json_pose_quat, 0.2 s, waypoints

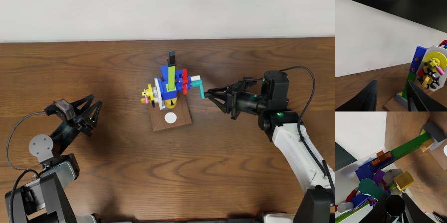R 390 -103 226, 45 82 -36, -51 -10 -86, 16. L 367 245 244, 77 -63 11, -64 -75 19, 32. Camera 50 42 932, 38 -1 -93, -3 -100 0
{"right": {"position": [0.390, -0.103, 0.226], "rotation": [0.563, -0.741, 0.363, -0.027], "gripper": 0.016}, "left": {"position": [0.367, 0.245, 0.244], "rotation": [0.316, 0.647, -0.162, 0.675], "gripper": 0.032}}

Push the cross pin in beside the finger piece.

{"right": {"position": [0.387, -0.105, 0.251], "rotation": [0.572, -0.741, 0.350, -0.038], "gripper": 0.000}, "left": {"gripper": 0.033}}
